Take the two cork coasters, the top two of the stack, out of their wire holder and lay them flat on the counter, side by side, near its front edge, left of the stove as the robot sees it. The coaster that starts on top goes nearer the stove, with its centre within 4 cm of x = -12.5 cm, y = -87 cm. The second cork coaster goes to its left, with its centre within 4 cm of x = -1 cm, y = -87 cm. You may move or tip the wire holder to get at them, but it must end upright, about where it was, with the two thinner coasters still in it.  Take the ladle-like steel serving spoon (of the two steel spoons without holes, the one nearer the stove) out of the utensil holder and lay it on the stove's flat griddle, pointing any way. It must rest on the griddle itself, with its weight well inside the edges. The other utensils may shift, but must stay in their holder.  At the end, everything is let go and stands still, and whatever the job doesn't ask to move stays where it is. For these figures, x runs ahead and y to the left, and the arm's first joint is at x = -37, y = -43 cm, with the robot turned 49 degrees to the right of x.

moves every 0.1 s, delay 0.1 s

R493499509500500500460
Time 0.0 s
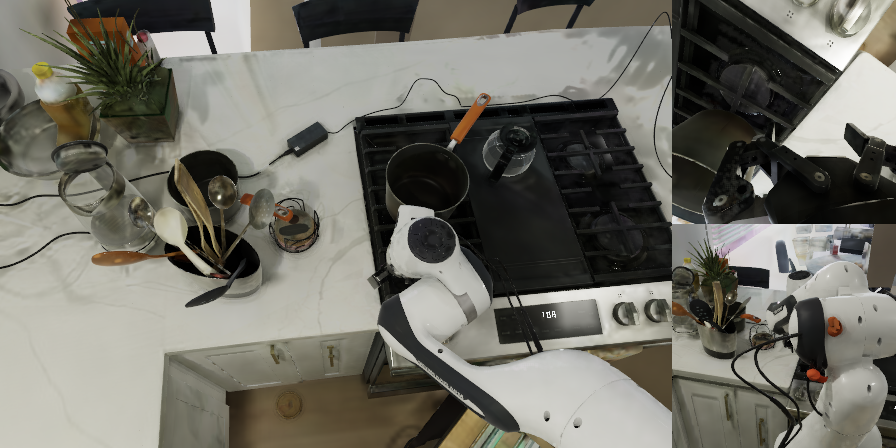C562 R537729344500596528419516443088e591630225

R485498518500500500460
R470497532500500500460
R457497543500500500460
R449499544502502502463
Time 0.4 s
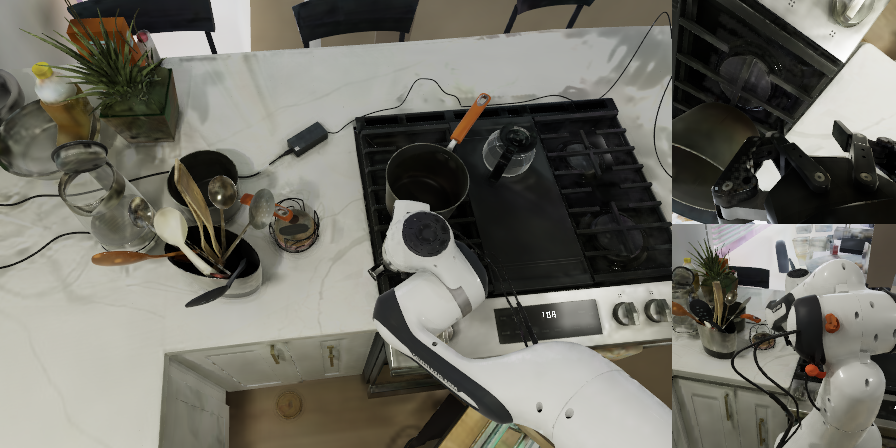C562 R534728348500596529420517443060e588630229

R446502542504505503473
R453503534509508507483
R461502527514511509494
R471501520517513510500
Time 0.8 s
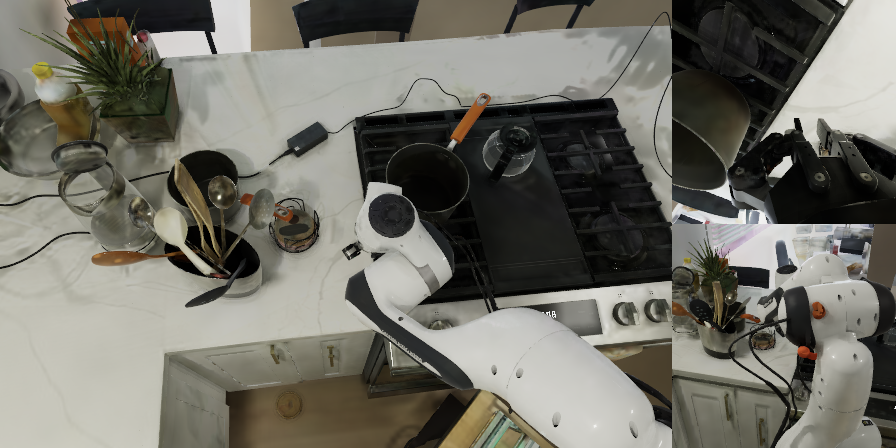C562 R521729359498594534417517447027e580631239

R475499515519513511500
R478500510519513512500
R479501507519513513500
R479502506519513513500
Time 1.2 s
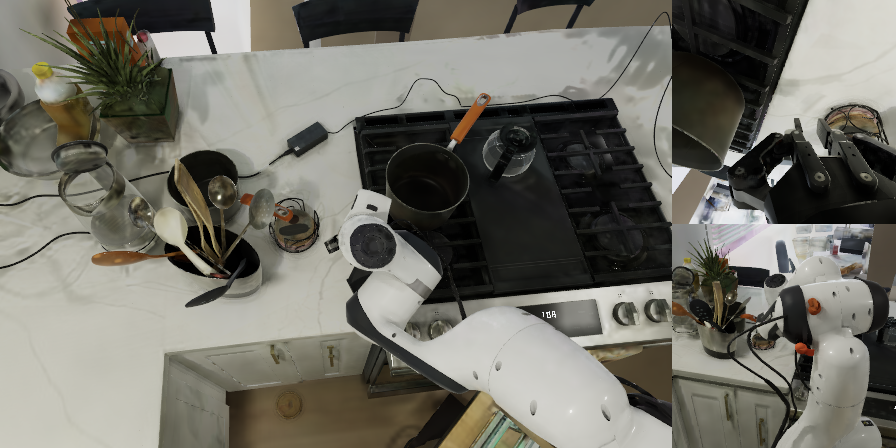C562 R512728365495585553409519462027e578632242

R479503505519513513500
R477503505519513514500
R476503506519514514500
R473501508519514515500
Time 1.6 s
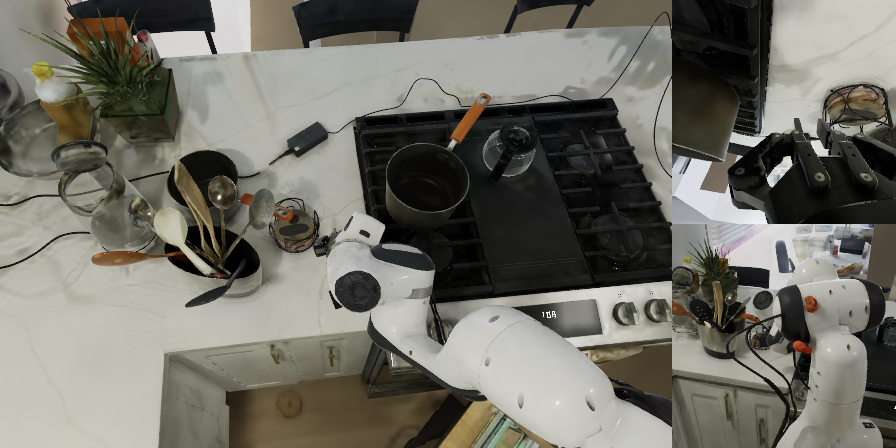C562 R507730365495572569404516477027e576632244

R472500510520514514500
R474498510519514513500
R476498509517512511500
R480497507514510509500
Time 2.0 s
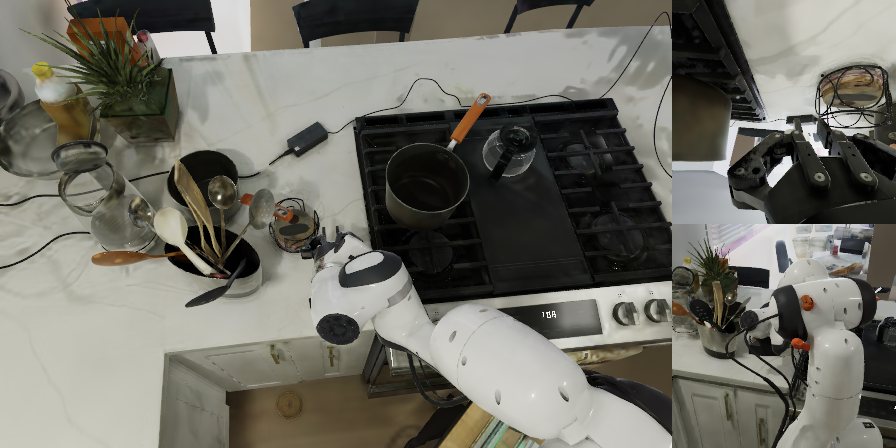C562 R500731367497558582401507492027e572633246

R485497506511508507500
R490496506508505505500
R495496506505503503500
R497495505504501501500
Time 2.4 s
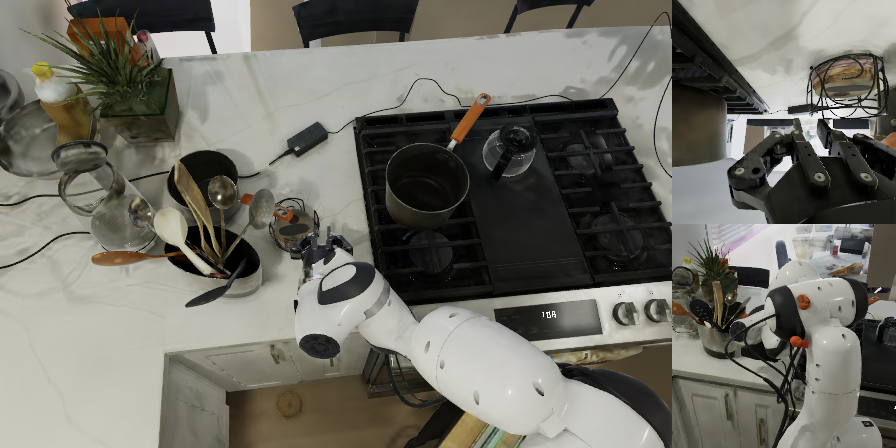C562 R496731367500550587400501499027e569634248

R499495505503501500500
R499496504
R499496503
R498498502
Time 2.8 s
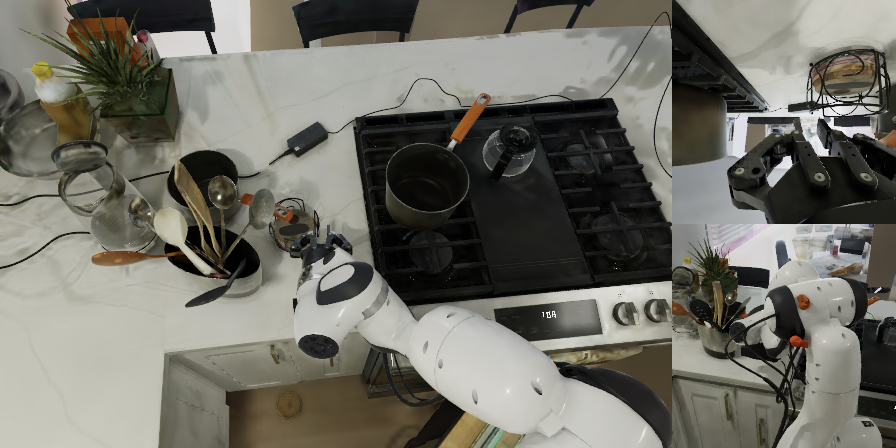C562 R496731368500548588400500500027e569635249

R498499501
hold
hold
hold
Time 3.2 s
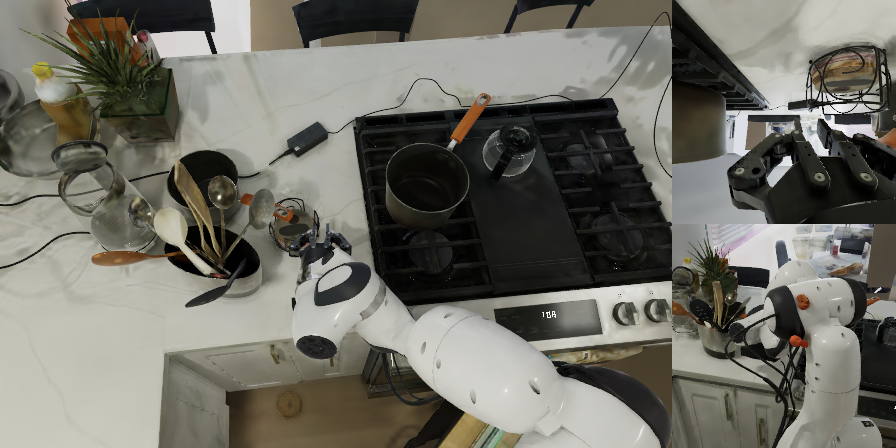C562 R496730368500547588400501500027e568635249

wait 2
R497505508
R493511517500499500500
R492516523
R493519526
R496519525
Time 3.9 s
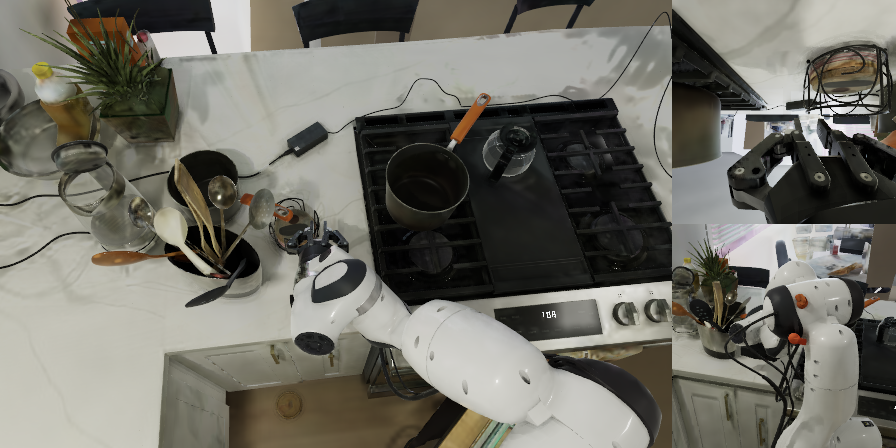C562 R494732372500546589400501499027e566636252

R498517522
R499513517
R500509513
R501505509
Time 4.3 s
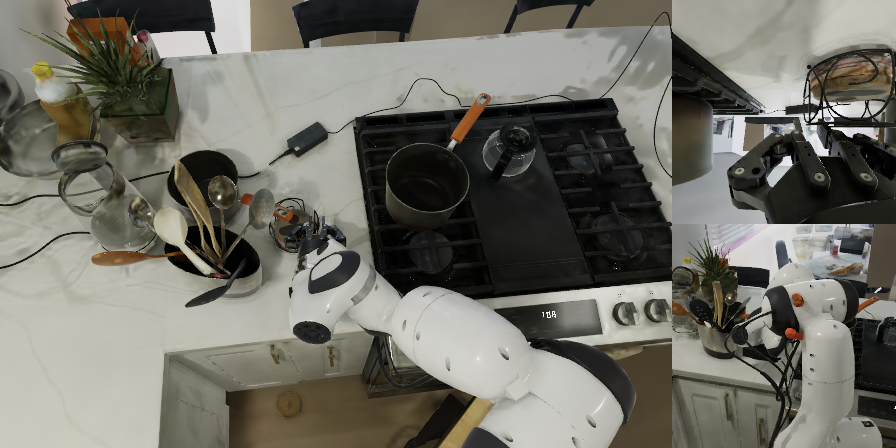C562 R493737377500546589400501500027e563639258

R502502506
R502501504499499501472
R503501503499499501472
R503501502499499501475
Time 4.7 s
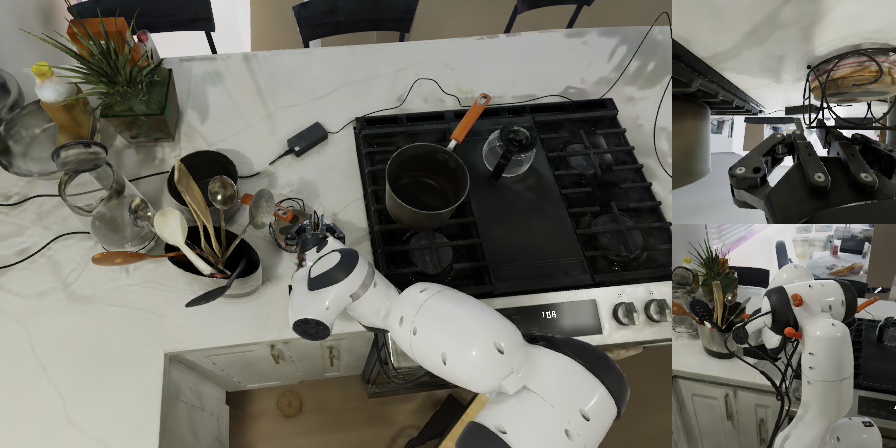C562 R493738379500546589400501500019e563640259

R501502500498499501485
R500502499498499501492
R500502498499499500492
R500502498499499500492
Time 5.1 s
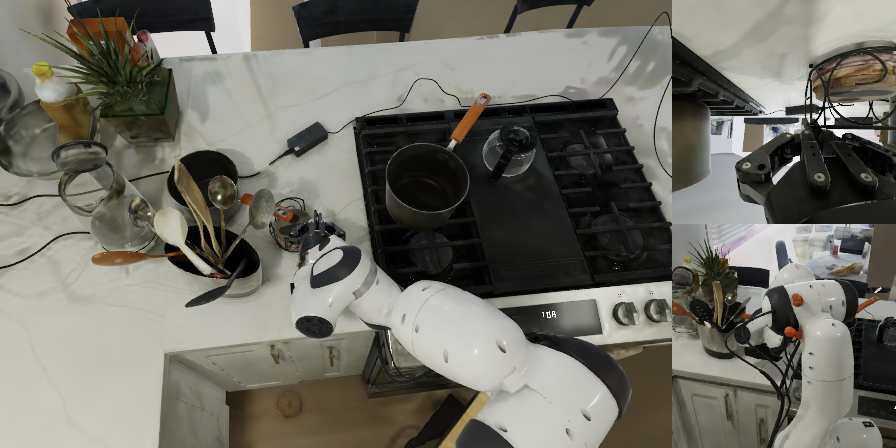C562 R493738379499546589400500499007e563640259

R500502498
R500502498
R500501498
R500501497
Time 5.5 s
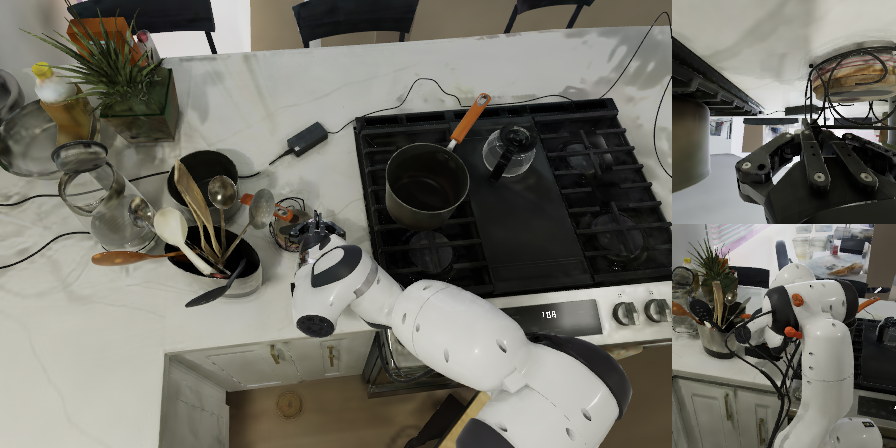C562 R493738379499547588400500499007e563640259

R507498498
R515494499
R520496500
R524498501
R521498500
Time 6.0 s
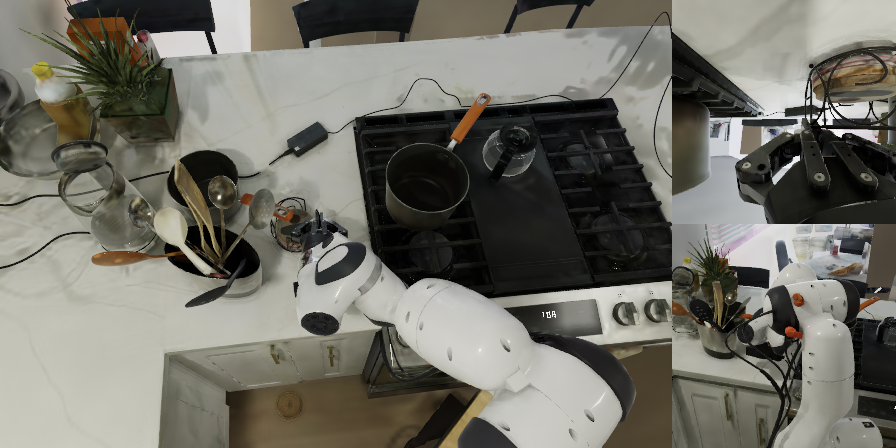C562 R495738380497548588400500497007e564639259

R516498498
R512498497
R510498496
R508498497501502500514
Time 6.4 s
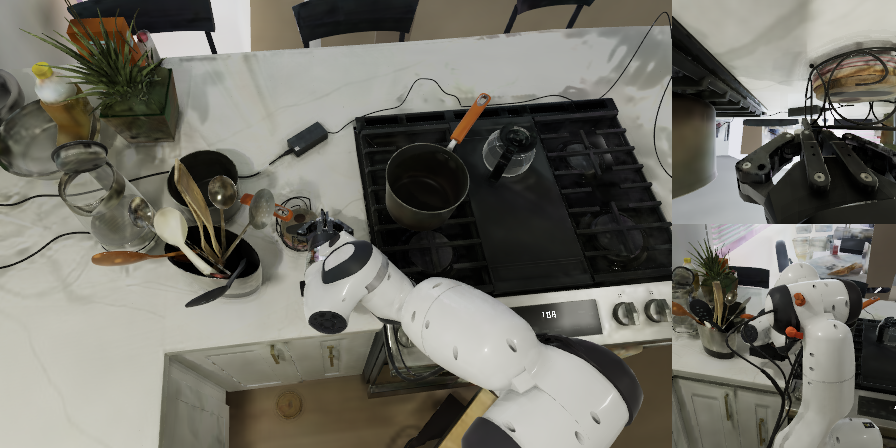C562 R498738380497548588400500497007e565639259

R506498498501502500513
R504498499501501500512
R502497501
R500495503
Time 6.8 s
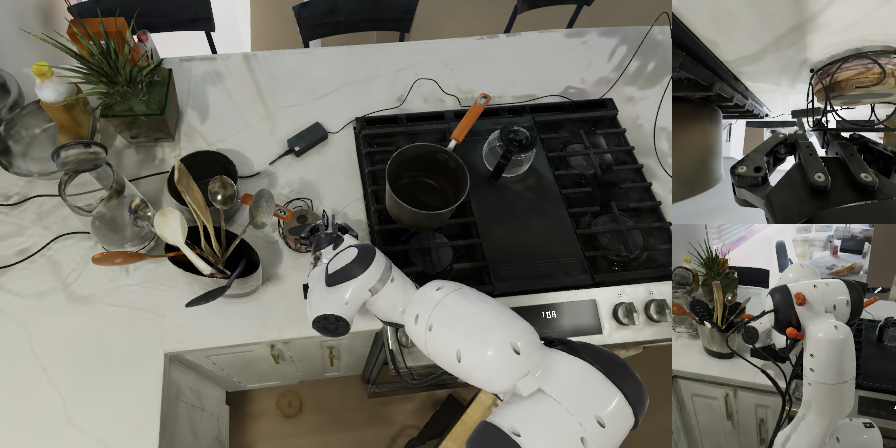C562 R500739379498548588400500498020e566638258

R499495503
R498496503
R497497502
R497498501
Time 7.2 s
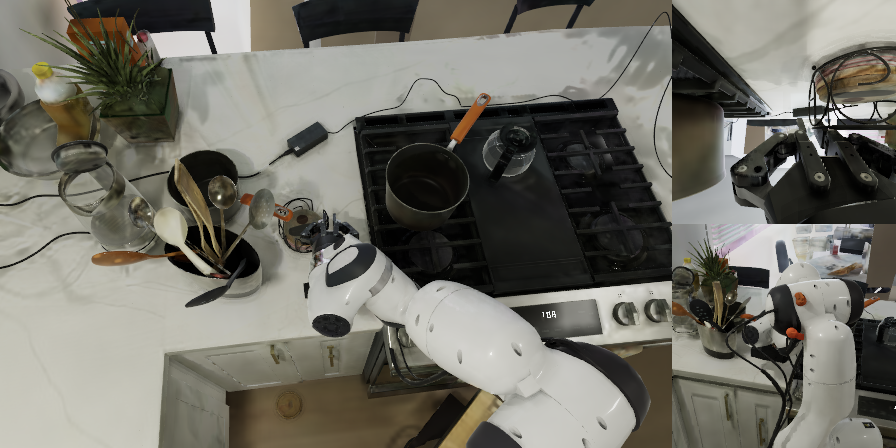C562 R500738379499547588400500499019e566638257

R497498501
R497499501
R496501501492499498500
R496504501484497497500
R496505500476495496500
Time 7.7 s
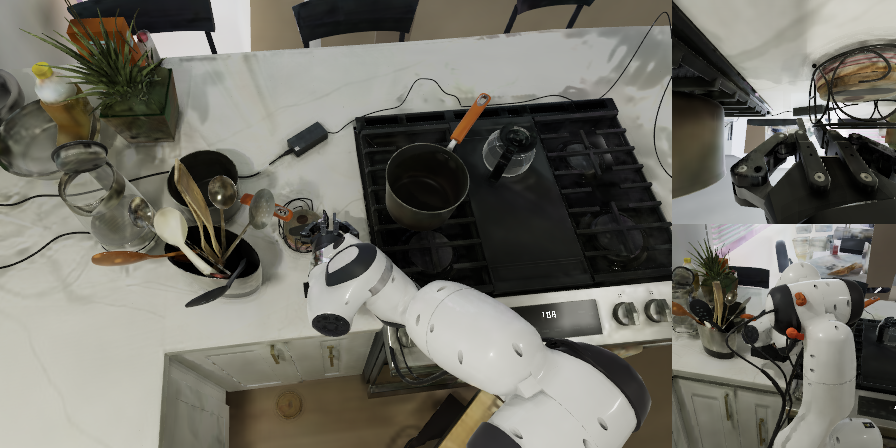C562 R500738379499549587400501499019e566638257

R497503503473493496500
R498502504472492496500
R496501504472491496500
R495501503472491497500
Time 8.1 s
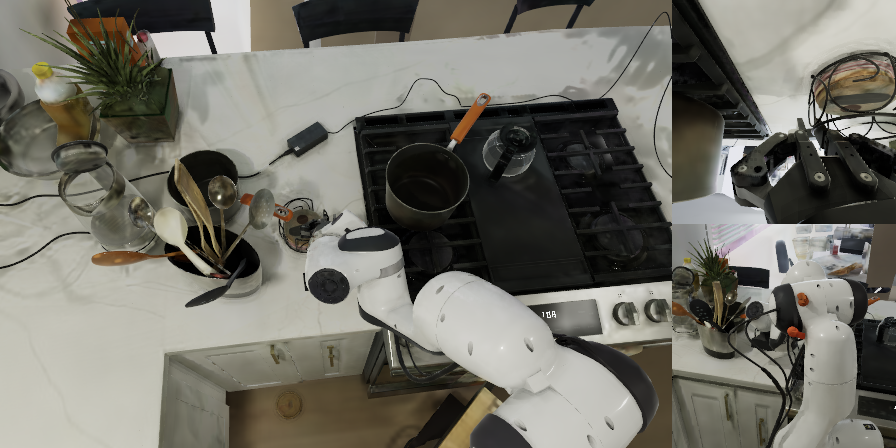C562 R501739379500570571400504497019e568638258

R493502502472490497500
R494503503471491497500
R493504504471491496500
R491505506471491497500
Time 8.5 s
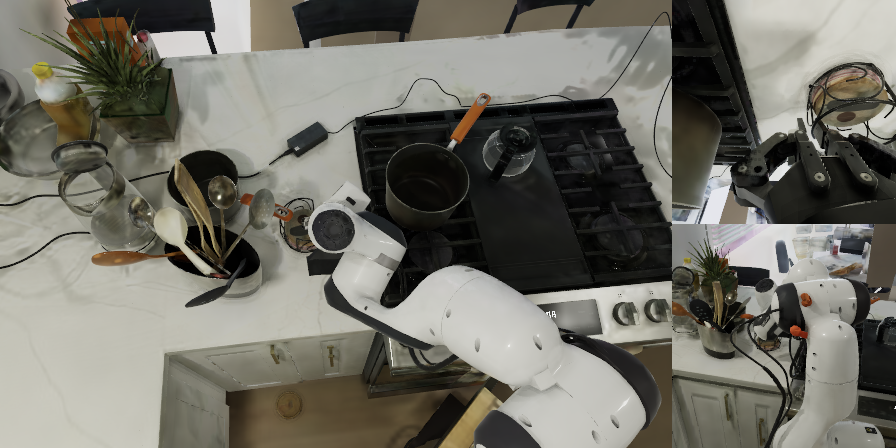C562 R501738377499588548401505490019e569638260

R490506508472491498500
R490506510472492499500
R489507511472492499500
R489506512474493500500
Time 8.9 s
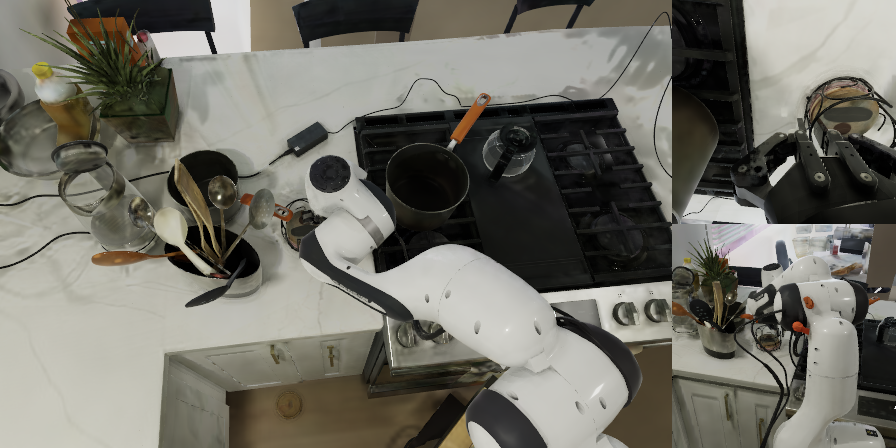C562 R502738376502597523402506483019e568642266

R487506512477494501500
R487506513484495503500
R487505512490497504500
R488505510494498504480
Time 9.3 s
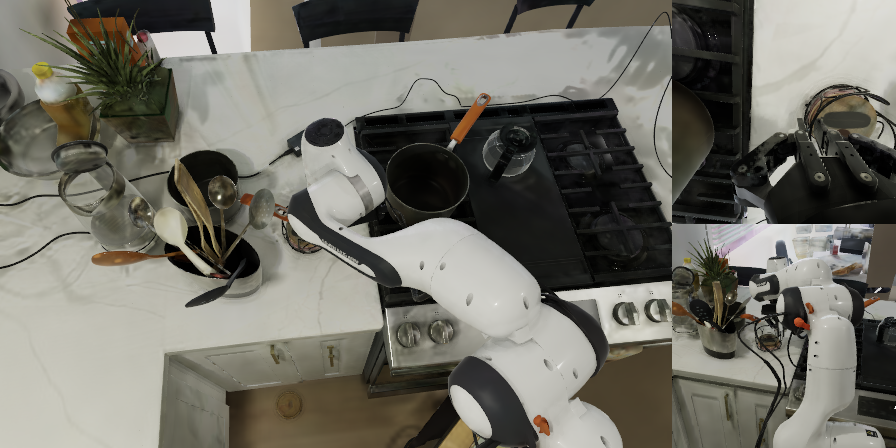C562 R502739377504600503403505478019e565649276

R490503507496498504480
R491502505497498504483
R492502505497498504493
R494502504498499504493
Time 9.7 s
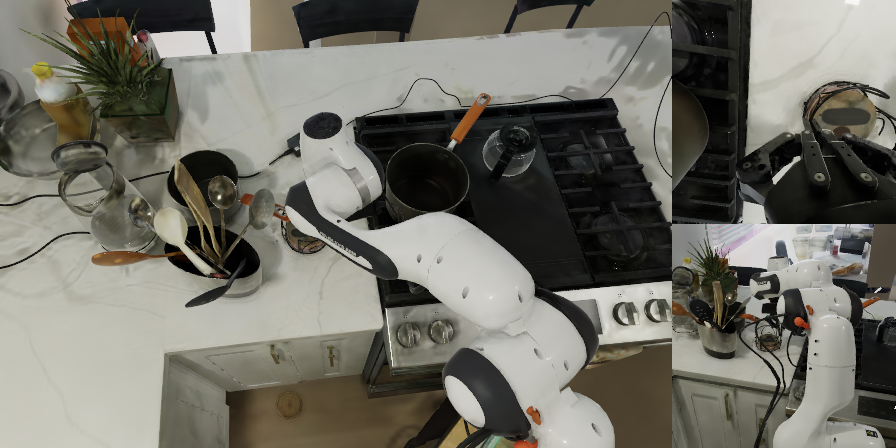C562 R501739378503600501403503477007e564651278

R495501504499499503493
R497501503
R498501501
hold
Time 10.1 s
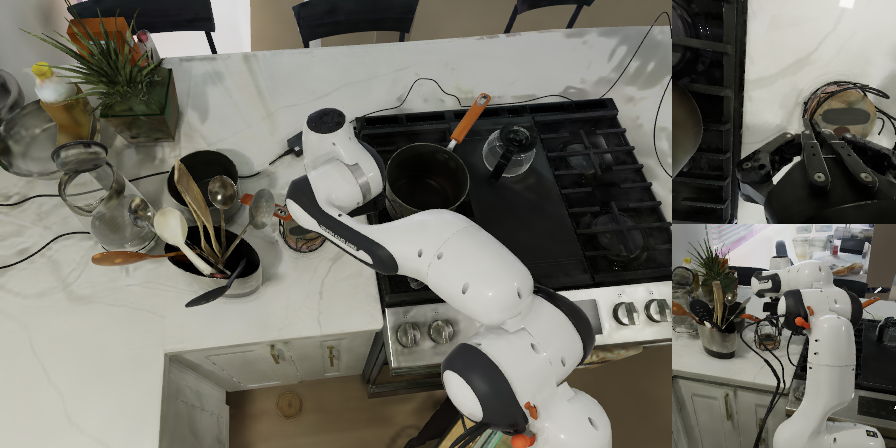C562 R499739379500600499403500476006e564652280

hold
R500497499
R500493499
R500489499
R501484500
R501484500
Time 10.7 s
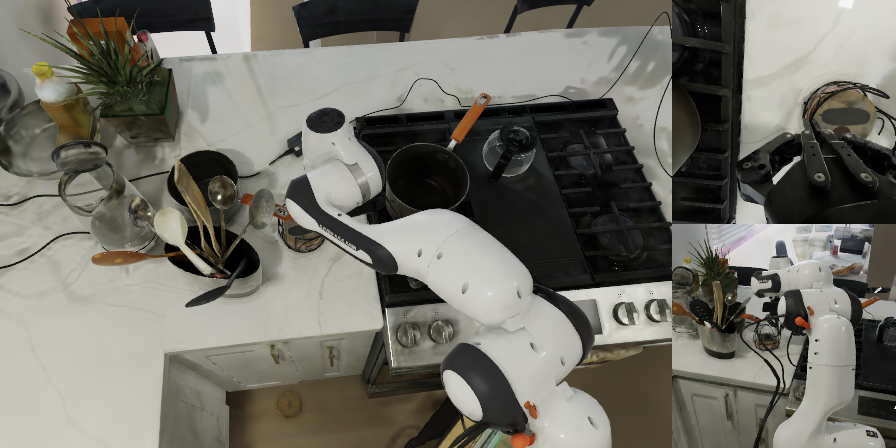C562 R499739379500600499403500476006e564652280

R502486500
R502488499
R503490499
R503491499
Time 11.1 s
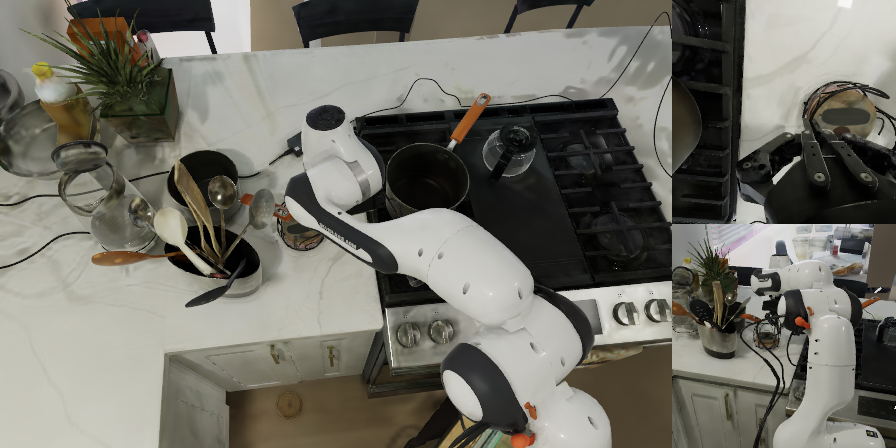C562 R499738379500600500403500476006e564652280

R503491499
R503491499
R502493499
R502495498
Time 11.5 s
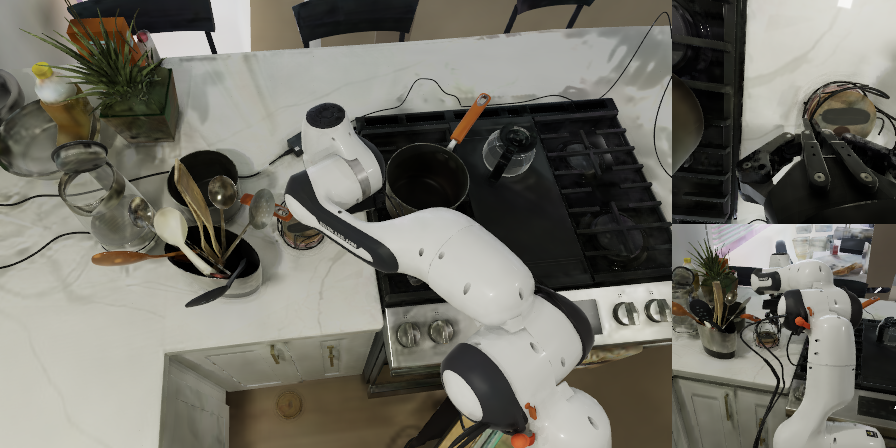C562 R499737379500600499403500476006e564652280

R502497498
R502499498
R502500498
R501501498
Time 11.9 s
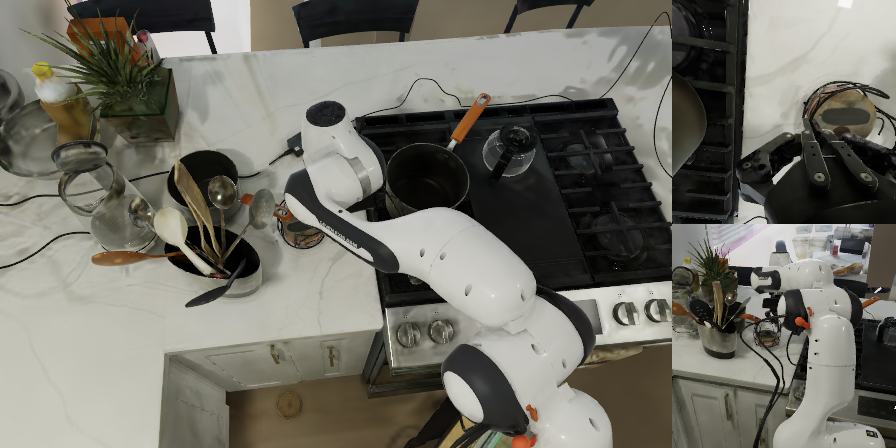C562 R499735379500600500403500476006e564652280

R501501498
R501502498
R501501498
hold
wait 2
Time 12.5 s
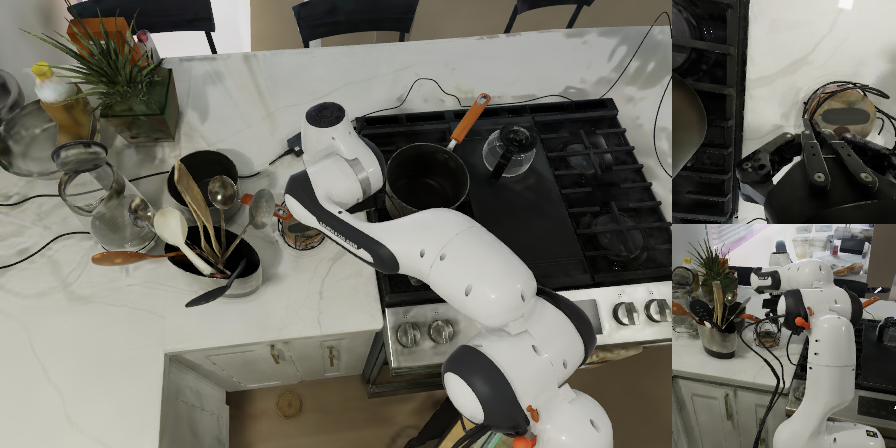C562 R499736378500600499403500476006e565652279

hold
hold
R500501502
R499501502
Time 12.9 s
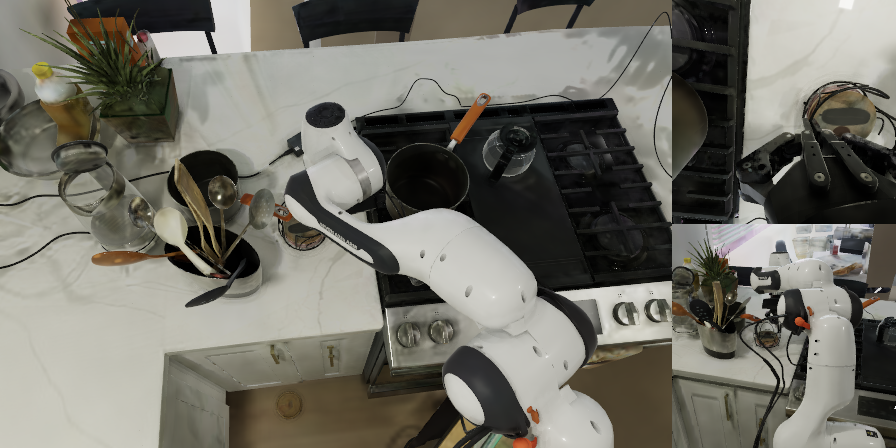C562 R499735378501600499403501476006e565651279

R499501502
R499501501
R498501501
R513500497498495502493
R527500492496489503493
R533499487491484505493
R534498483488482507493
R527498477484480507493
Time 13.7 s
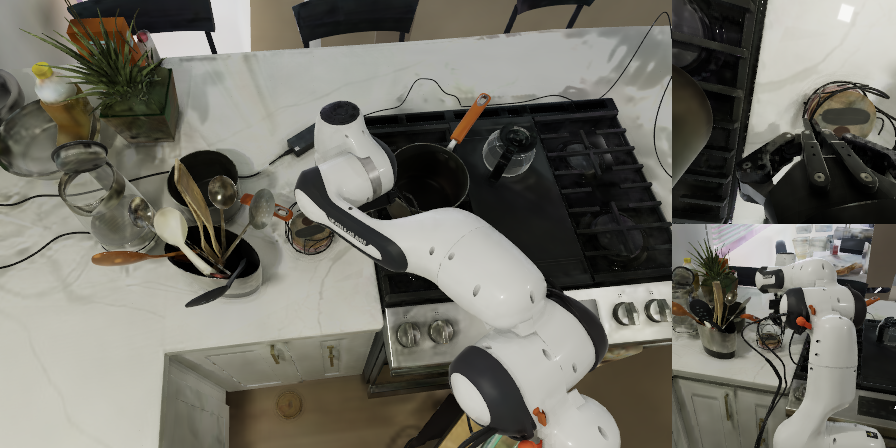C562 R505736377497600495406496466006e567650278

R519498473482479507493
R511499470481478506493
R505498472481478506493
R499499474480478506493
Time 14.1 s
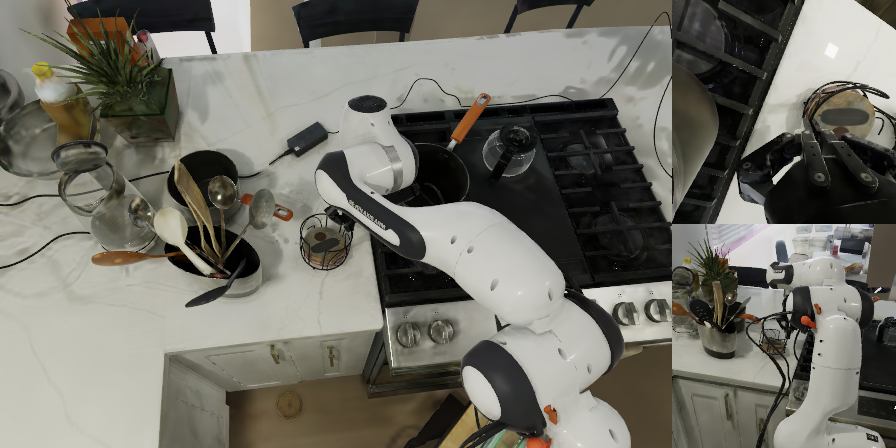C562 R512736369494597478415483450006e571650279

R496501476479479505493
R494503478478479504493
R493504478478479504493
R492505478478480503493
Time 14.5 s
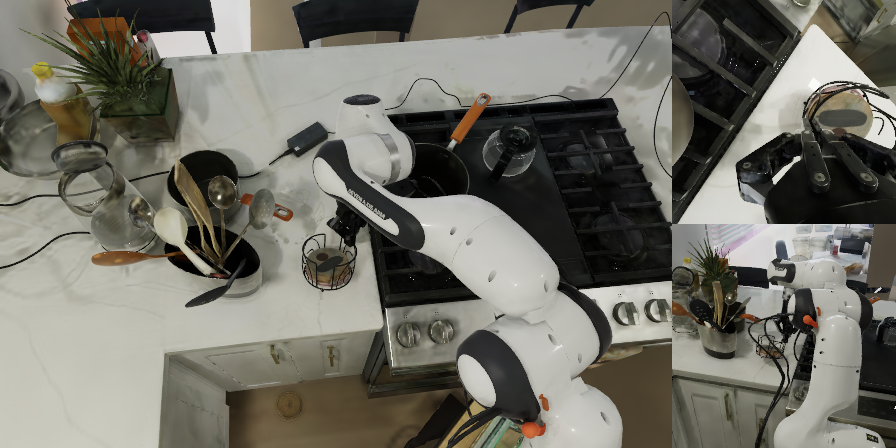C562 R512736358498590457430468436006e569655284

R491505477478480501493
R493504486484485500493
R495503496490491500493
R499500516504496500493
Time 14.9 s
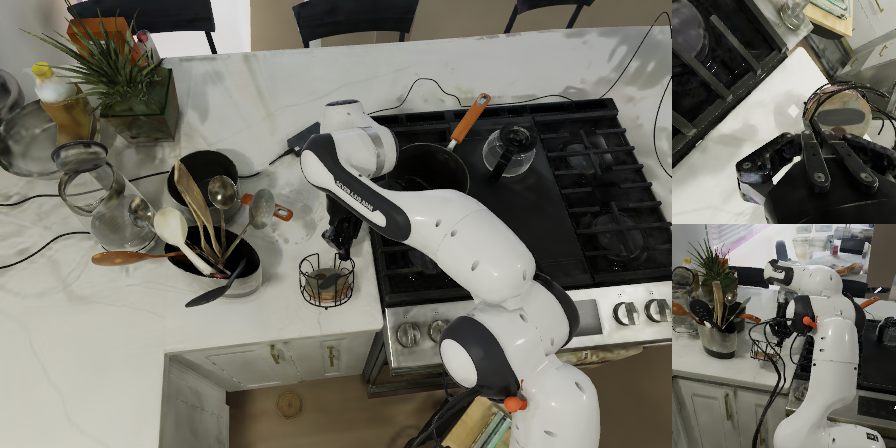C562 R508738351503583444441456432006e566662290

R503496530514498501493
R505493538522499501493
R505492539526499502493
R508493535527499501493
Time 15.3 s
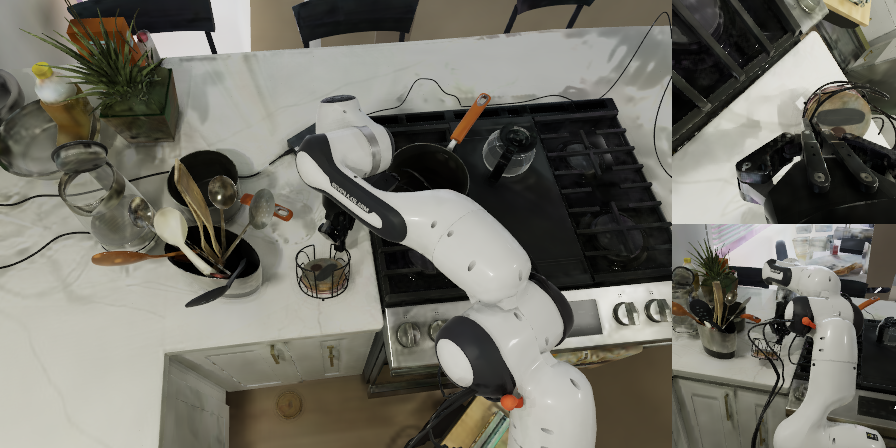C562 R506738359502589455443464426006e566662289

R511496531527499500493
R513499527527499500493
R514502525527499500493
R514503523522499499493
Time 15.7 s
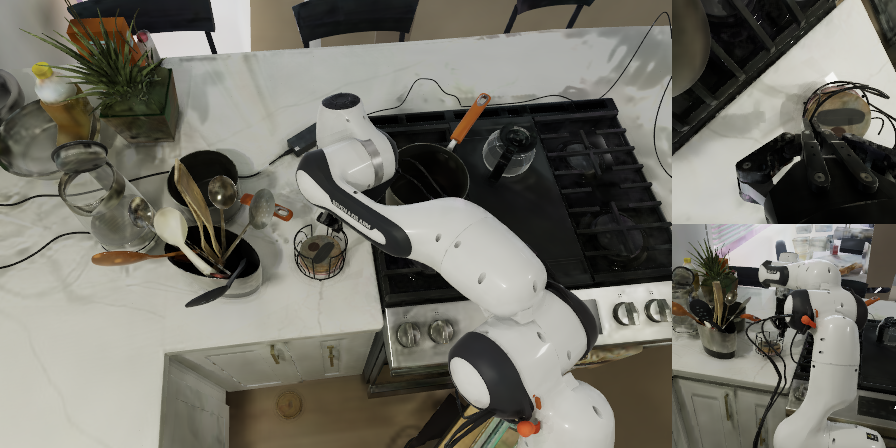C562 R505736370499598481443484419006e568653282

R514503522518499498493
R512505515511499498493
R510507510507500498493
R508508505504500498493
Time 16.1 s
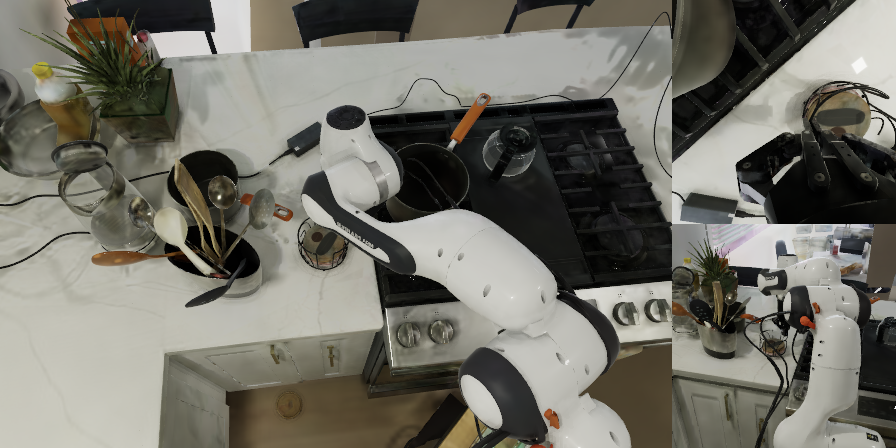C562 R507737376499600497444497417006e569648277

R507509504503500498493
R506505503502500498493
R505502503502500498493
R505501503
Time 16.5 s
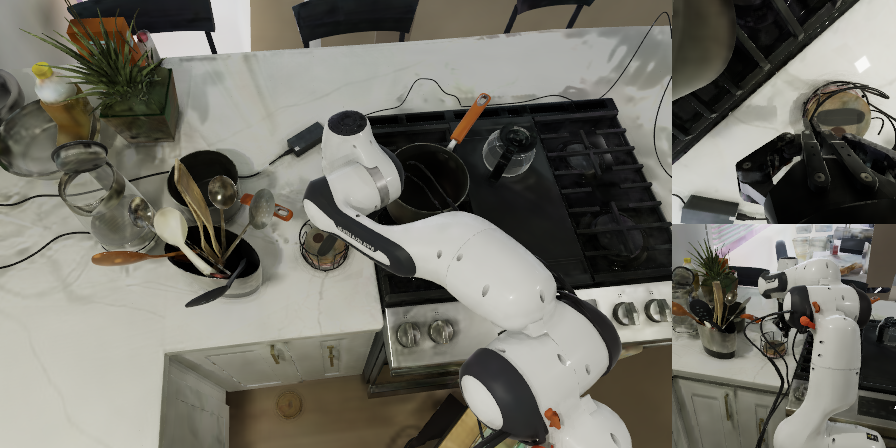C562 R507739376499600498444498417006e569648277

R505501503
R505501503502500498519
R505501503502500498519
R504502503502500498519
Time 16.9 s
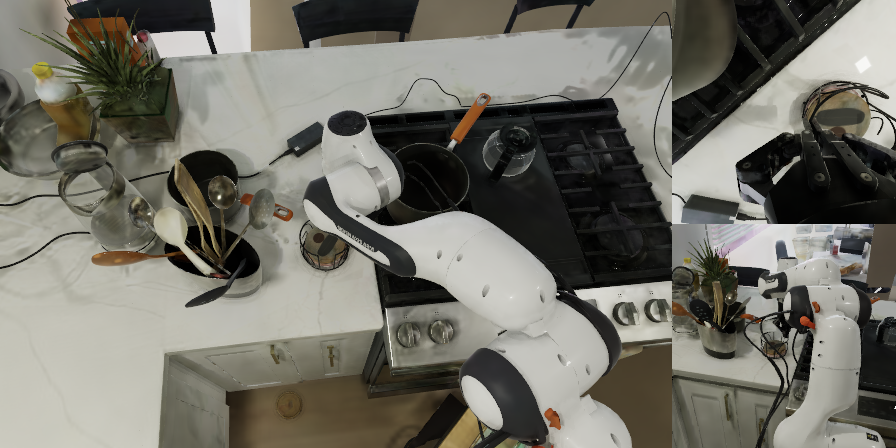C562 R508739376499600499444499417011e569648277

R503503502501500499510
R501504500
R500503499
R499502499
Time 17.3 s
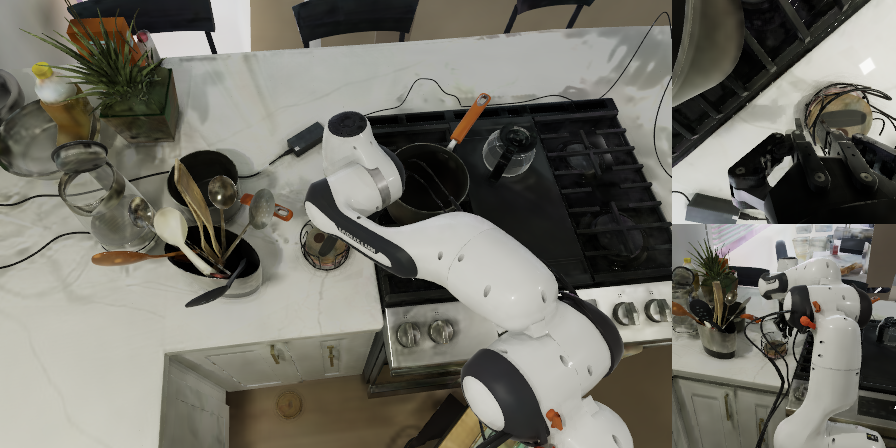C562 R509740377501600500445500417026e570648276

hold
hold
hold
hold
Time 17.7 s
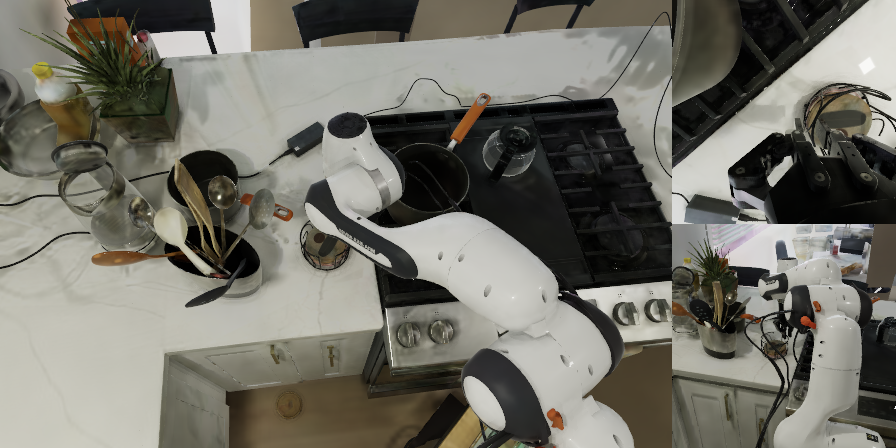C562 R509740377500600500444500417026e570648276

R500487501
R500474501
R498469500498493500500
R497469498495484500500
R493477494492477501500
R489485494491473501500
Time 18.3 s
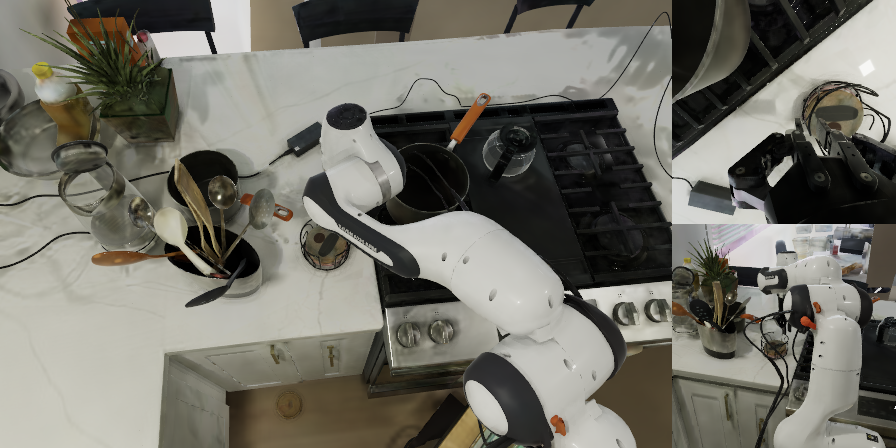C562 R508733377501600500450501414026e570647275

R484494494490472502538
R480500495489471503538
R480504496489472503535
R482506498489474503525
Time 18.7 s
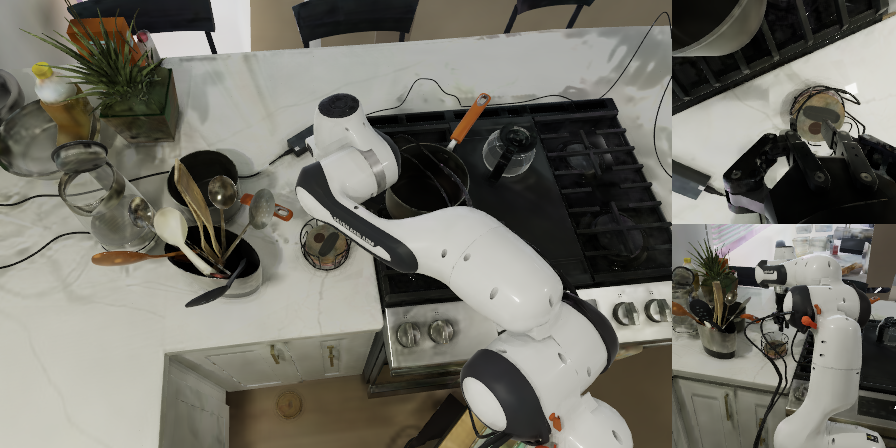C562 R505730374501600495473495404043e569649277

R484506499491477502515
R485505500492480502506
R486504499493481501500
R487504499493481501500
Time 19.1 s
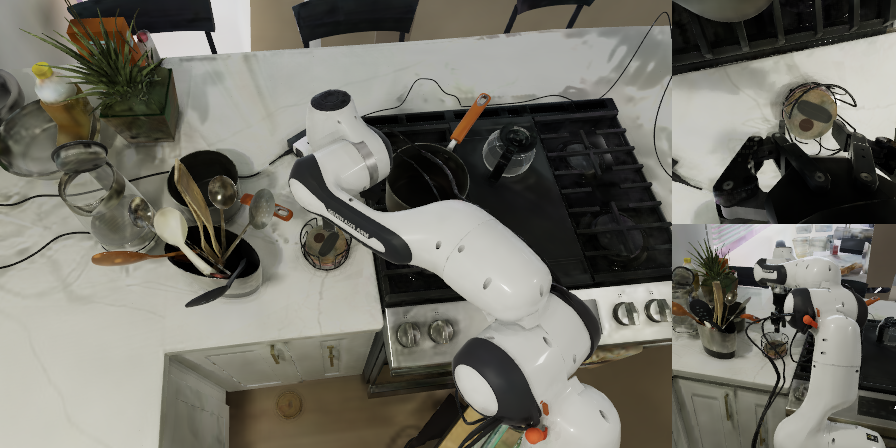C562 R501731373501599488493489401064e568653282

R488504499493483501500
R491503500494488501500
R494502502496492500500
R496502502497494500500
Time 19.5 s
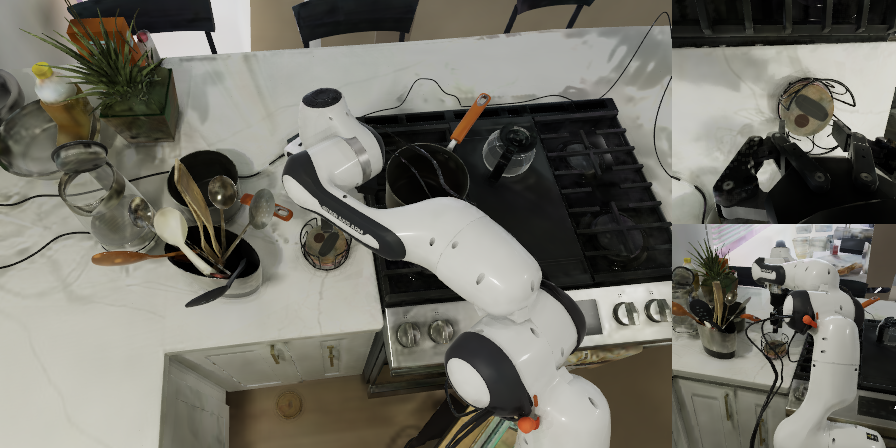C562 R499732372501599485505485401064e566656284

R497501501497495500500
R498501500497496500500
R498501500497496500500
R498501501497497500500
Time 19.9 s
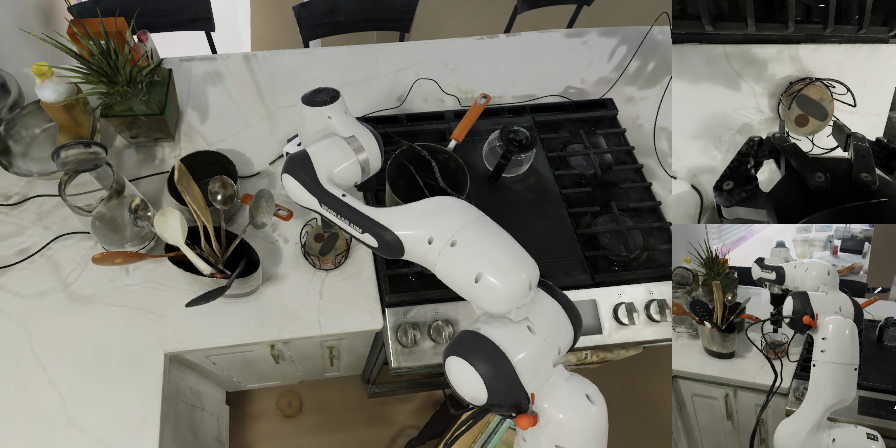C562 R499732372502599484508484402064e565657285

R498500502
R498499503
R500498503
R501498502
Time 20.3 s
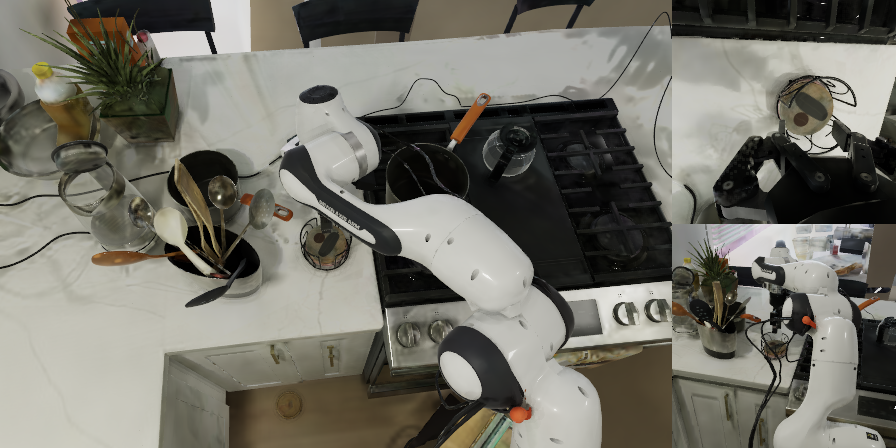C562 R498732373502598482510482402064e564659287

R501498500
R501499499
hold
R501500498
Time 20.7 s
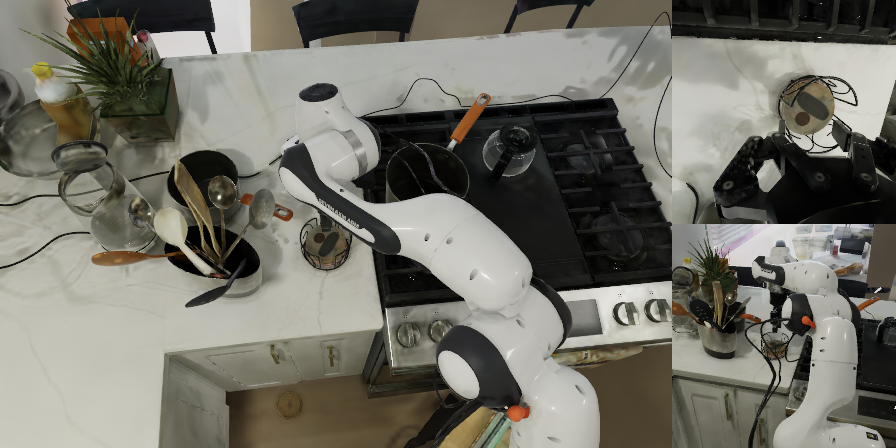C562 R498732373502598482510482402064e564660287

R501500499
R502500499
R501500499
hold
R501500498
R501500498
R501500498
R501500498
R501500498
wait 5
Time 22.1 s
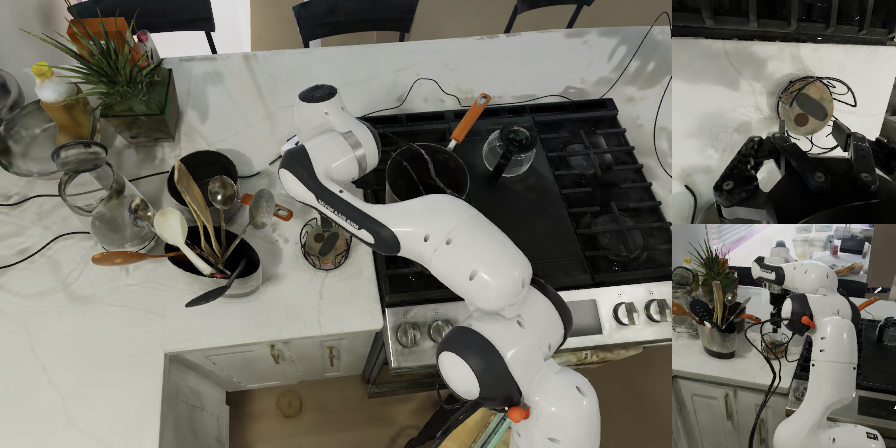C562 R498732373503598482510482402064e564660287

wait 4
R498500501
R498500501
R497500501
R497512501497500500500
R496524500493500500500
R496535500490500499500
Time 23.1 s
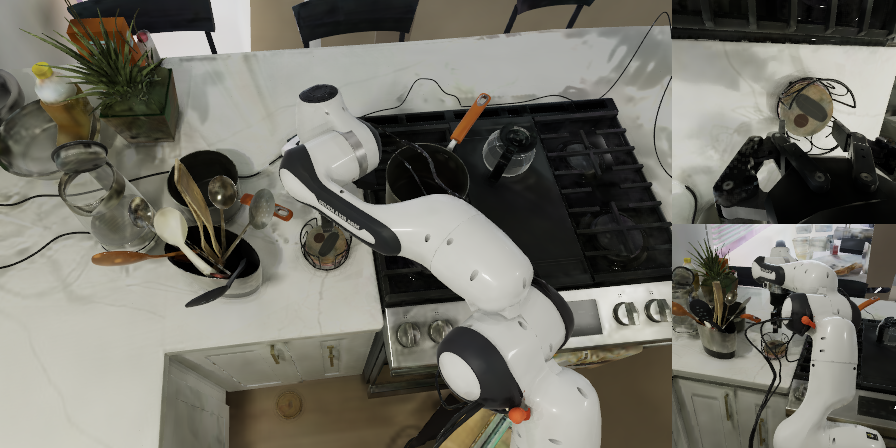C562 R498733373503598482510481402063e564660287

R495543501488499499500
R495538502490499499500
R494531503493499500500
R494524503495499500500
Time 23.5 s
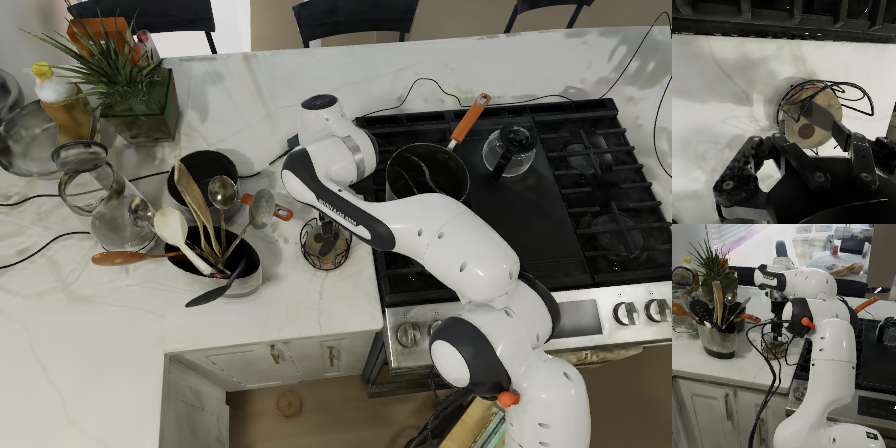C562 R499744372503596474509474404063e563665291

R495519502497498500500
R496512498
R497507493
R498504490
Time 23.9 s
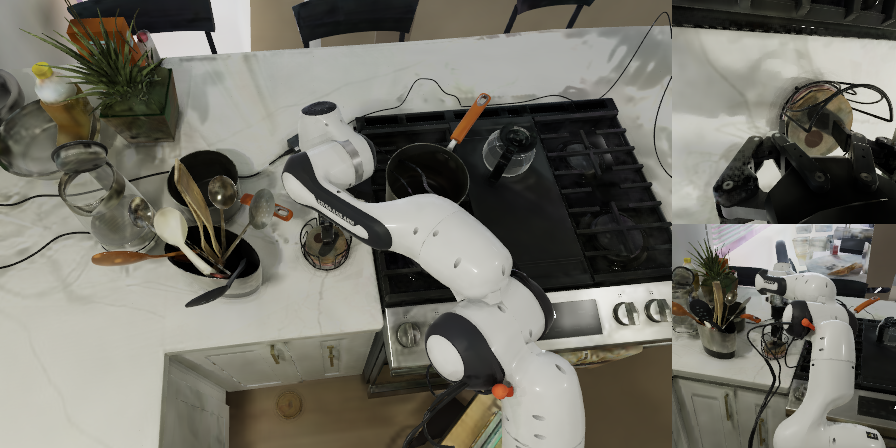C562 R498749371503596471509471405063e562668293

R499503487
R501501484
R503499482
R504498486
